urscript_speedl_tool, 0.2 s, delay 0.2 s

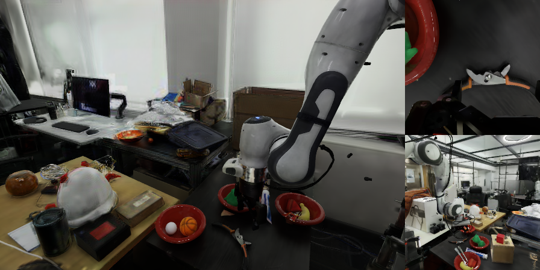R 150 498 532, 0 100 0, 34 0 -94, 89. Camera 586, 0 35 94, 100 0 0

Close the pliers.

speedl(in_tool([-0.001, -0.001, 0.097, 0.00, 0.01, -0.04]), a=5)
rq_move(1)
